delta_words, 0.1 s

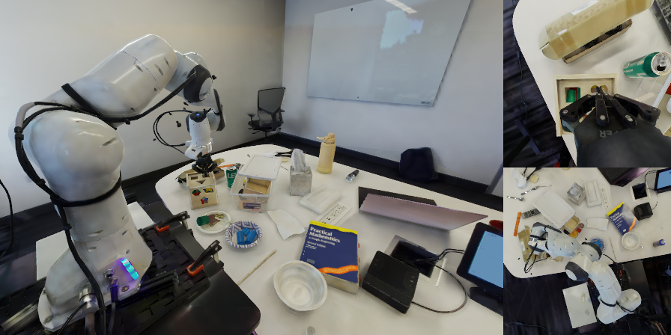R -253 502 938, -8 97 24, 96 1 29, 0. Camera 631, -1 44 90, 100 2 0

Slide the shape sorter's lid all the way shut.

R right 1 up 6 near 1
